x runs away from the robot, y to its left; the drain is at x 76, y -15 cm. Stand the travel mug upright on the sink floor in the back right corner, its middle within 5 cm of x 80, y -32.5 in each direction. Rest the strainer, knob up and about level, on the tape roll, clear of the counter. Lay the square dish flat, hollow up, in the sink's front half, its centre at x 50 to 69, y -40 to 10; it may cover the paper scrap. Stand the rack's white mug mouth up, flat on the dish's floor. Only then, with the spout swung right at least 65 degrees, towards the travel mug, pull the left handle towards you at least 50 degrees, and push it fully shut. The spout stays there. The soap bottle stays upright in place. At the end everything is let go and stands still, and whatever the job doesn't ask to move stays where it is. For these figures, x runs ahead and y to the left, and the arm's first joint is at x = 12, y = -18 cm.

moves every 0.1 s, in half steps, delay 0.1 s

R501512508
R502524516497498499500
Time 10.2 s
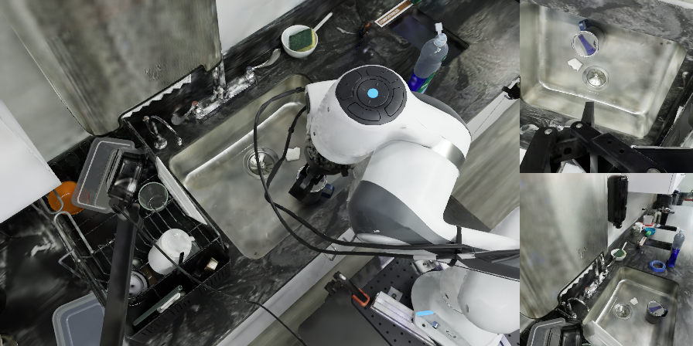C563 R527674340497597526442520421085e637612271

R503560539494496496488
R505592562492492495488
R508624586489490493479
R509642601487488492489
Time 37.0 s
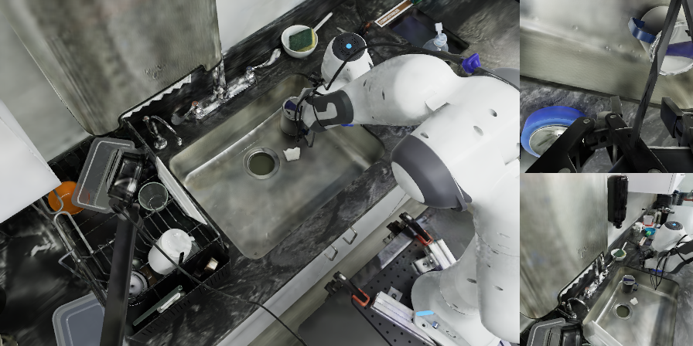C563 R544747434500594533408487537042e574619325

R377430387511420517500
R380424379510424516500
R384422374510428516500
R390416365509434514500
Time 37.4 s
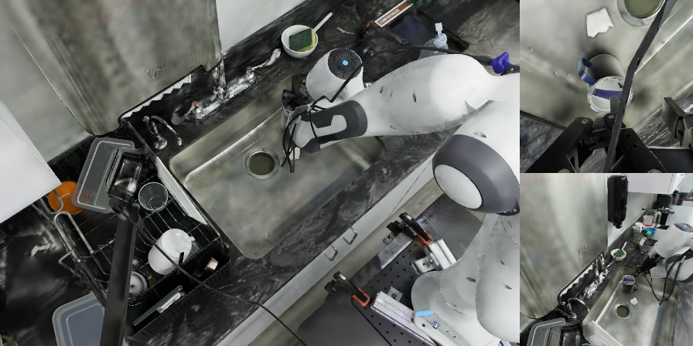C563 R525741420483593533402480506042e582613321

R392412360509440514500
R400412357511444513500
R405412355510448511500
R409416354510450511500
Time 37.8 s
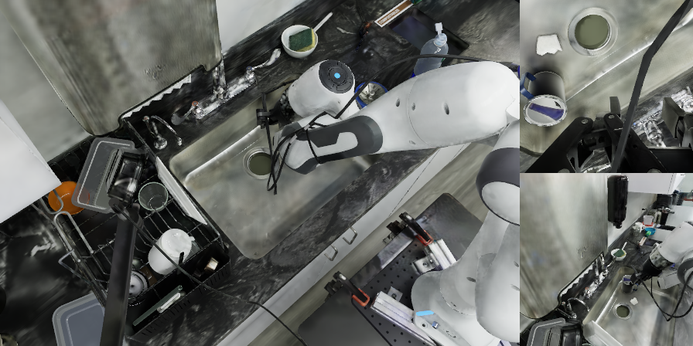C563 R503729398467590527407473475042e591608315

R412418355510450509500
R412420357510452509500
R413422359509452507500
R414424361509452507500
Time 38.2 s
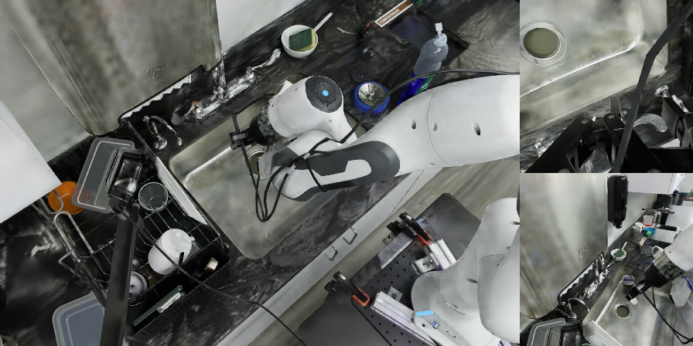C563 R486719377456587522416469455042e596606310

R411422364509450507500
R412424374508454505500
R413426382506456506500
R425436404506464506500
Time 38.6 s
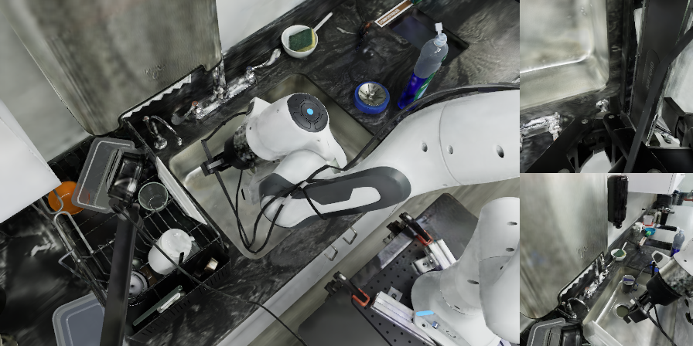C563 R472709356449585514429468437042e598605306

R437446421504468505500
R458460447503476503500
R471470468503482503500
R484480486504488501500
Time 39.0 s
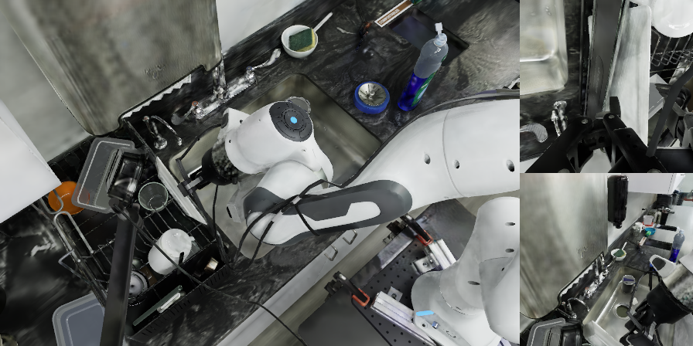C563 R464703345446584509438467429042e598605305

R492488496504492501500
R496492501504492501500
R499494503504494501500
R499494503503494501500
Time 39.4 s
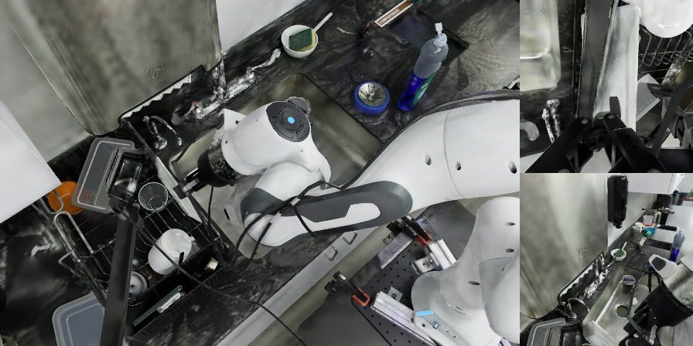C563 R463702344446583508439467428042e598605304

R499494503
R499494503
R499494503
R501496502
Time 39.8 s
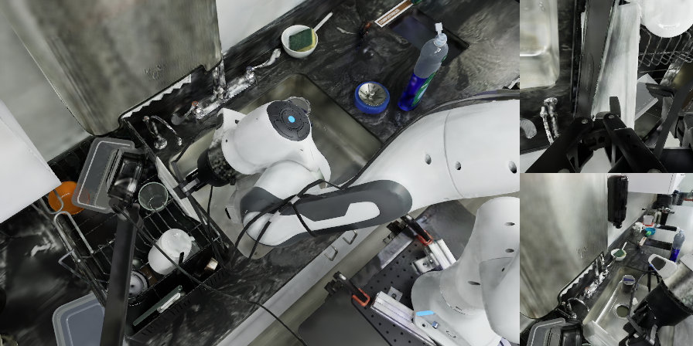C563 R463702344445583508441468426042e598605304

hold
hold
hold
hold
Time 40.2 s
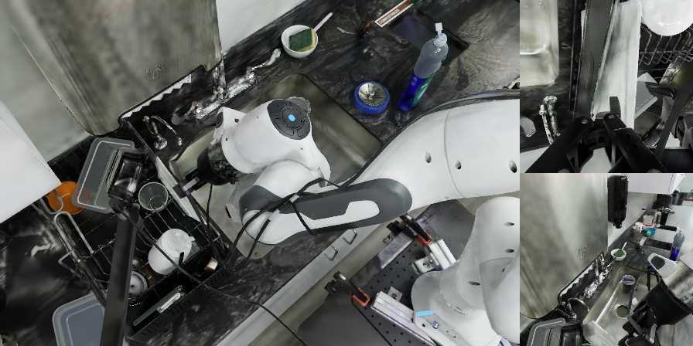C563 R463702345445583508441468426042e598605304

R499504498
R497508499
R492522496502500499500
R486536497
R475550501
R466558506
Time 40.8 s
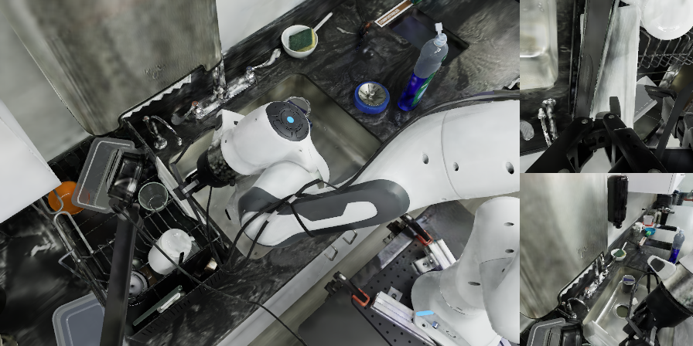C563 R462705343446584507441468426042e596606304

R460554512
R458550513505504502500
R464538511505504502500
R469526509505502502500
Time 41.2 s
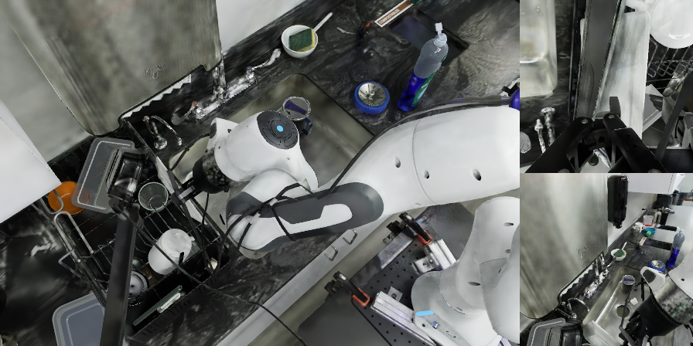C563 R459712344446584507441468426042e590607305

R477516508
R483506506
R486504507
R489502506
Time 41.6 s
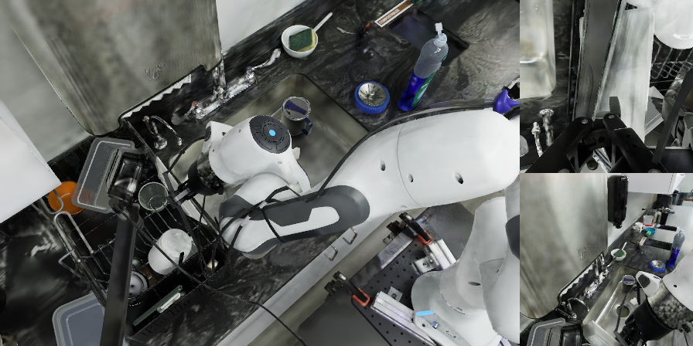C563 R457713344447584507441469426042e587608305

R489504506503502503460
R491506505503502503460
R494506506501502502462
R498504505500502500472
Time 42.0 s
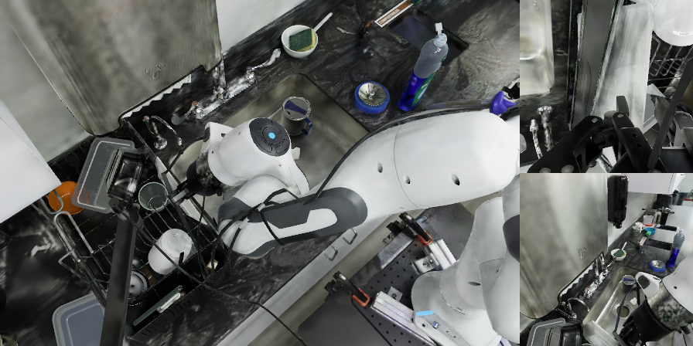C563 R456714344445583509441469426019e586609305

R499500504500502500481
R501496502500500500491
R499496498500500500494
R499496498500500500494
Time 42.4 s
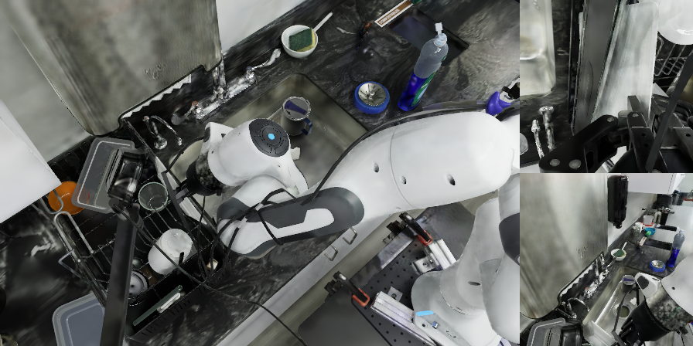C563 R456714345445583509441469426007e585609305

R499496498500500500494
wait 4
R500490500
R500484500
R500456500
R501430497
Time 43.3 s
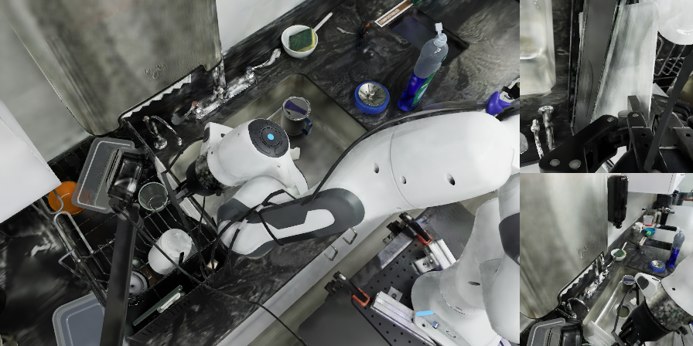C563 R456714345446584509440470426007e586609305

R503380497
R510340492
R516312490
R521302488
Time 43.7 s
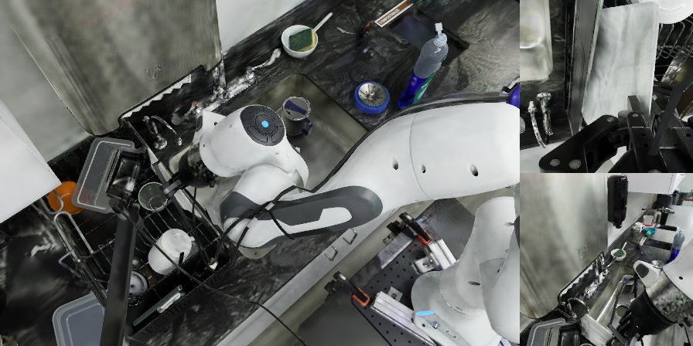C563 R454698345446583510441470425007e593607305

R537336497499502496494
R548374508503504490494
R575466532508508476494
R595542551514510463494
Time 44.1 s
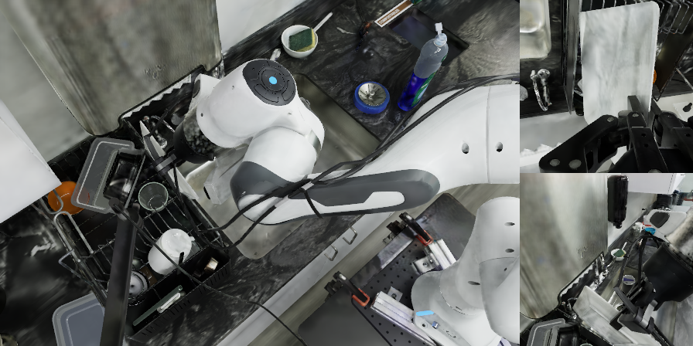C563 R459677345449585512439474425007e603604304

R610596564518512455494
R618624568519514453494
R619632566519514453494
R620630563521514452494
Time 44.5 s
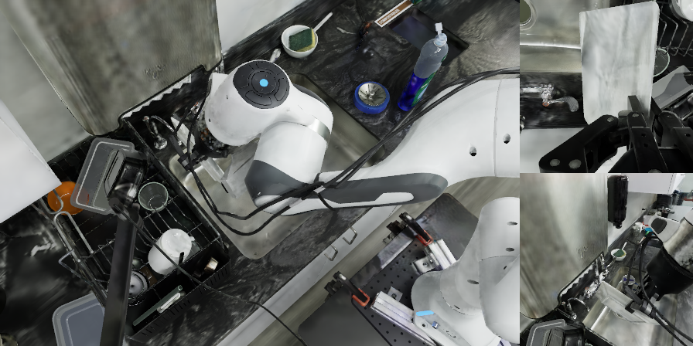C563 R473690355468592522431494428007e604604304

R619628564521512452494
R619624564521512452494
R619624566521514452494
R619624566520514450494
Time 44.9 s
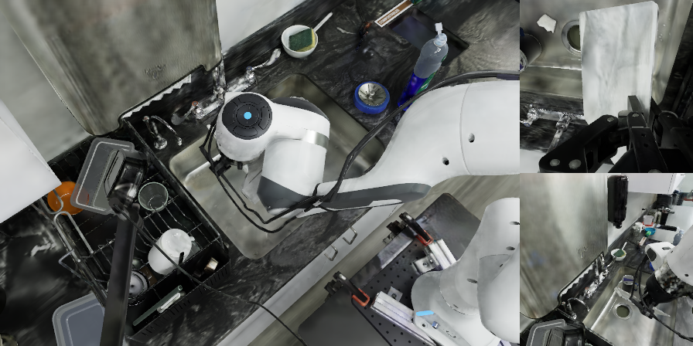C563 R490710366494594534428520433007e599605306

R619624566520514450494
R617624566522514449494
R617624566522512449494
R618624568522514448494
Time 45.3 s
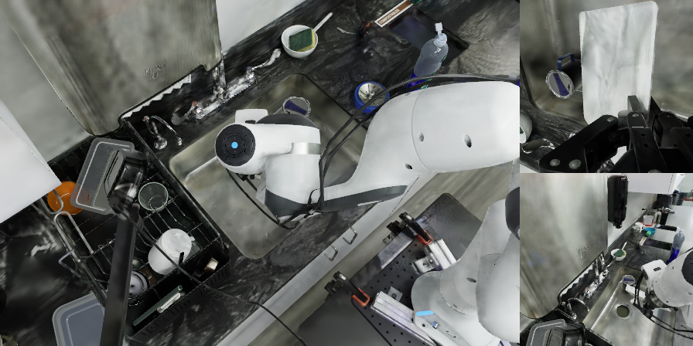C563 R509731378522586545433547442007e587609311

R619624570522514448494
R618622574523514447494
R611620577524514449494
R604620577524512449494
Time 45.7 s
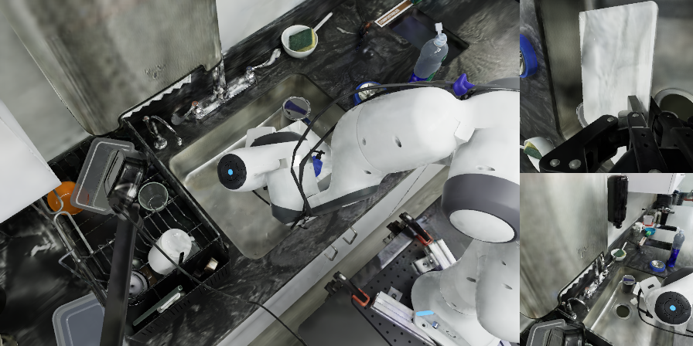C563 R524749386542576550442565451007e575616316

R586626567522510456494
R570630558518508462494
R545638541514506474494
R527644528512504481494
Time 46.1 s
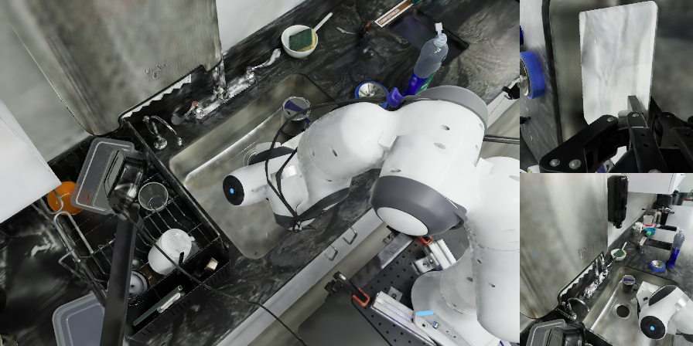C563 R538772394559561553455579459007e557632323

R514628521509502488494
R506612517505502492494
R503582514504500494494
R500556513504500494494
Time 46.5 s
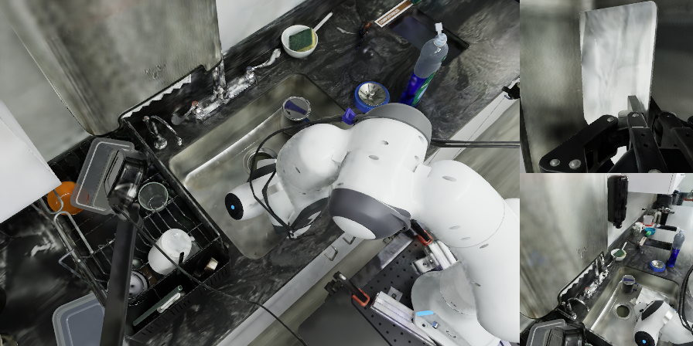C563 R539792395561558554457582461007e547647326

R502534510
R505518509
R507508508
R510504505
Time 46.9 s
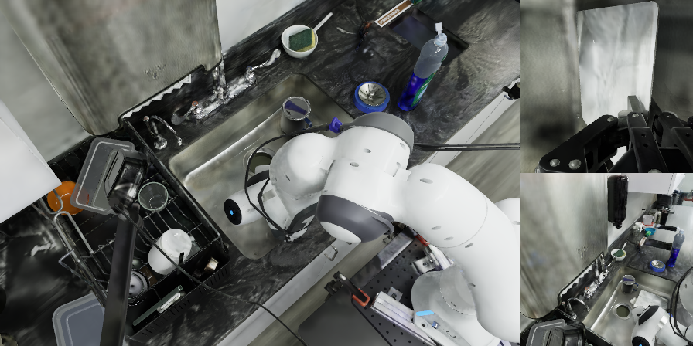C563 R538797396562557555458582462007e544653327

R510502505
R512500504
R511498502
R511498502
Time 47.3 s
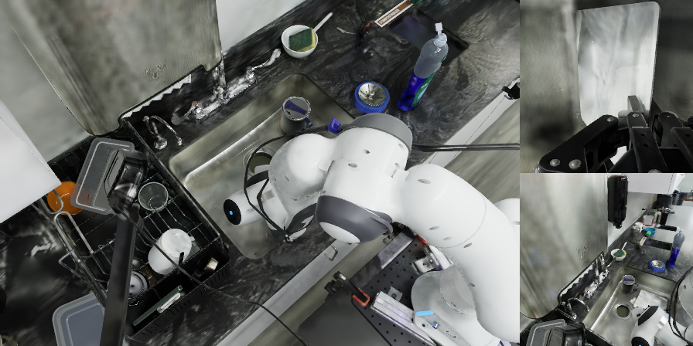C563 R538797396562557555458582462007e544654327

R511498502
R511498502
R511498502
R509498501
R507496502
R504496501
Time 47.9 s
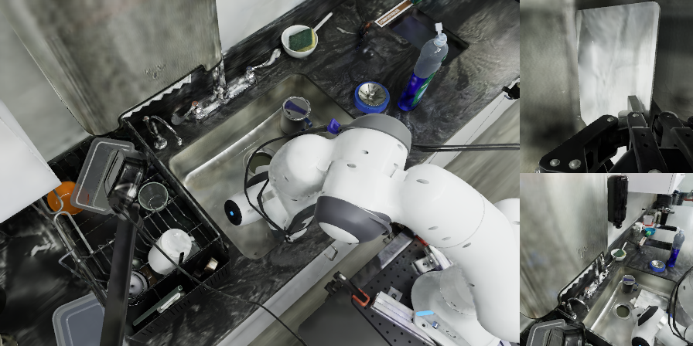C563 R540798396563556555459583463007e544655327

R502496499
R500496500
R500496500
R500496500500500500519
R500496500500500500519
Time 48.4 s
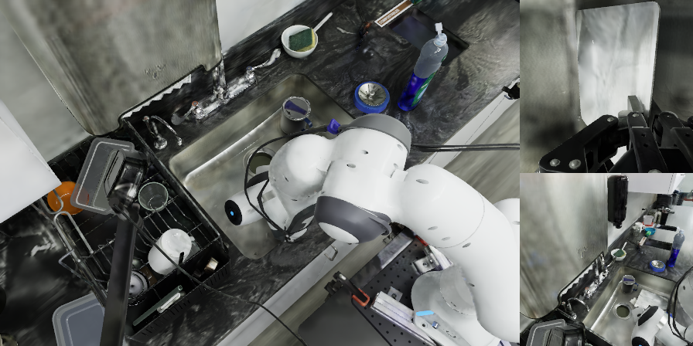C563 R540798397563555555459583463008e544655327

R500496500500500500518
R497498499500500500508
R497498497
R497498497
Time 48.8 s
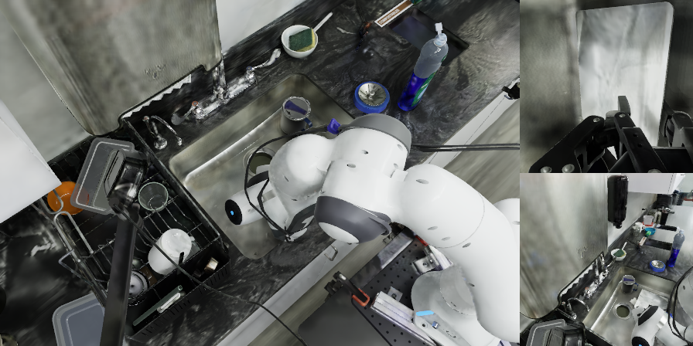C563 R540797397563555555459583463026e544655327

R497498497
R497498497
R499498496
R499498496
hold
R496498495499500503500
R493498492498500505500
R486498484493500509500
R477498477488500515500
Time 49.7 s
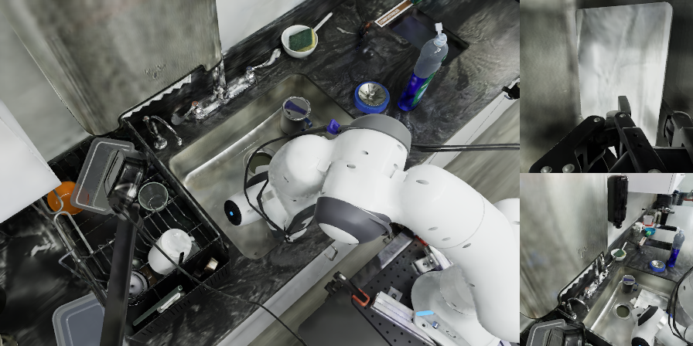C563 R539797397562556555459583463026e544654327

R468498465481502519500
R467498456477502523500
R476472458468502530500
R485446463462502537500
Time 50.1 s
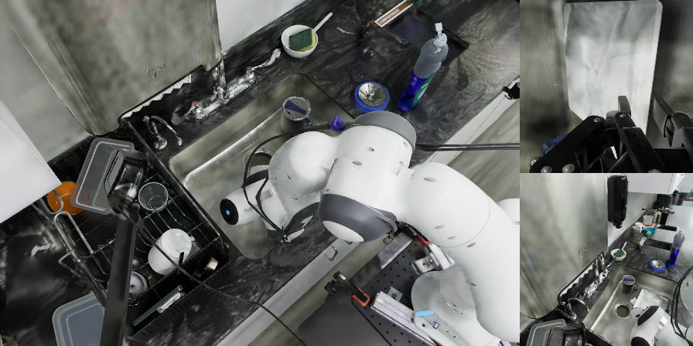C563 R532796393556564553452577458026e547648328

R493402469452502545500
R499364468444502552500
R497338461444498552505
R492324454447494549505
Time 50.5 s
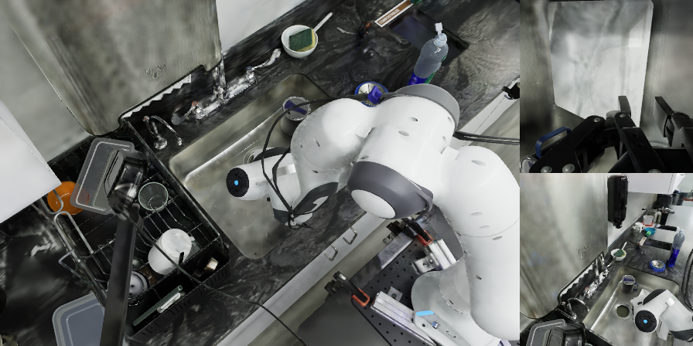C563 R528782391541584536437554445027e561633330

R480322437456488537519
R467330425463482526515
R454334414469478520527
R449336412471478513517
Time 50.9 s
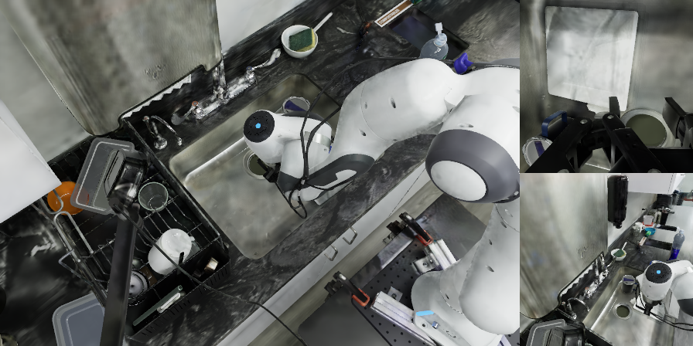C563 R522756384526595520433532433046e581615325

R444342414472478510529
R439344418474476509523
R425356423474478511524
R415366422474478511514
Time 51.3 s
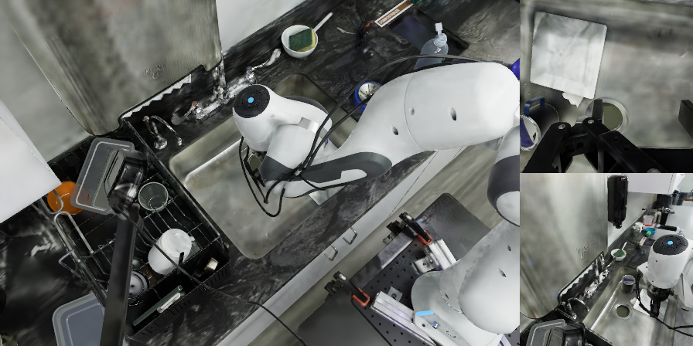C563 R513732370520597510440520423079e590608314

R403382418474478509506
R392394413474480509500
R374408403474480509500
R360418395474478509500
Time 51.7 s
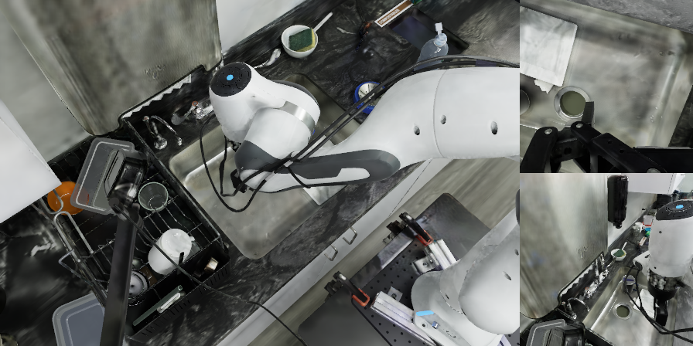C563 R500714356516599501447509416085e592607310

R349440395469476509500
R343462399465474510500
R344500414461474510500
R347528430459472510500
